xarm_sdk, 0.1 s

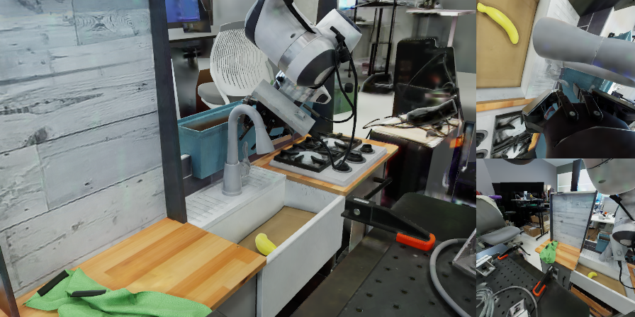R 738 -381 113, 59 10 -80, 73 36 59, 30. Camera 180 321 434, 60 -71 -38, -76 -64 0
arm.set_servo_cartesian([738.0, -381.0, 113.4, 143.7, 7.9, 110.5])
arm.set_gripper_position(298)

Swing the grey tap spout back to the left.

arm.set_servo_cartesian([696.8, -387.0, 141.7, 143.4, 7.6, 110.6])
arm.set_gripper_position(286)
